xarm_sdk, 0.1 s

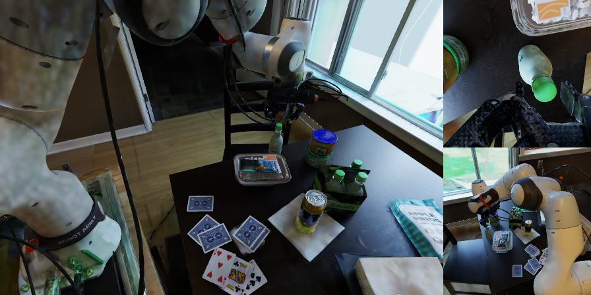R 677 53 160, 0 0 -100, -75 66 0, 46. Camera 161 -405 629, 38 66 -65, 85 -52 -3
arm.set_servo_cartesian([676.8, 53.5, 159.7, -179.9, 0.0, -131.7])
arm.set_gripper_position(442)

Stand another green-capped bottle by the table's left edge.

arm.set_servo_cartesian([676.1, 37.9, 199.9, -180.1, 0.0, -131.6])
arm.set_gripper_position(441)
